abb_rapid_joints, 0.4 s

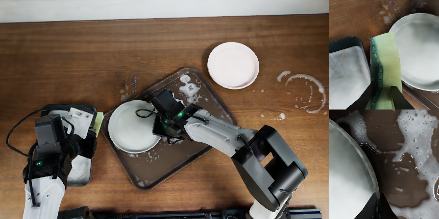R joints 40 108 63 -27 -6 52, 291 19 23, 17 28 -94, -14 -94 -31, 4. L joints 8 57 32 -29 20 23, 264 230 113, 58 -25 -77, -34 -94 4, 17. Camera 32 21 894, 35 -1 -93, -3 -100 0
T_ROB_R: MoveAbsJ [39.7,107.6,63.0,-27.2,-5.5,52.3], vmax, fine, tool0;
T_ROB_R: g_MoveTo 3.7;
T_ROB_L: MoveAbsJ [8.4,56.9,31.7,-29.1,19.5,22.6], vmax, fine, tool0;
T_ROB_L: g_MoveTo 17.3;

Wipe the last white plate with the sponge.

T_ROB_R: g_MoveTo 0.0;
T_ROB_L: MoveAbsJ [21.9,51.7,31.0,-36.2,21.8,29.4], vmax, fine, tool0;
T_ROB_L: g_MoveTo 0.0;
